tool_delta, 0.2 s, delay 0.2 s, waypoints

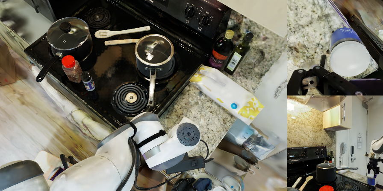R 100 995 256, -5 99 14, -98 -2 -18, 88. Camera 1003, -1 89 45, 100 1 0

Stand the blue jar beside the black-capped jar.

R503494523503501500499
